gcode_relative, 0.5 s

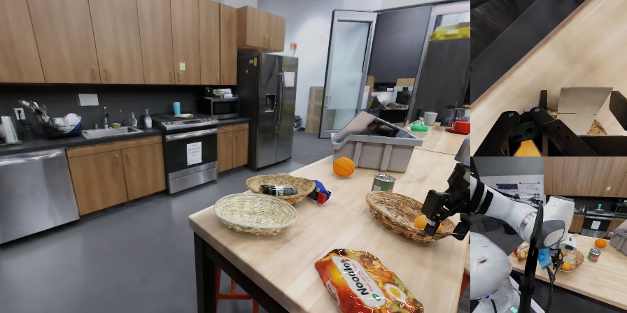R 233 -125 71, 9 13 -99, 43 89 16, 68. Camera 64 498 393, 84 -44 -31, -46 -89 1

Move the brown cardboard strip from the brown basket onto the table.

G91 G1 X-0.9 Y-0.2 Z-0.6 A-0.1 B0.1 C-0.2 S67.7
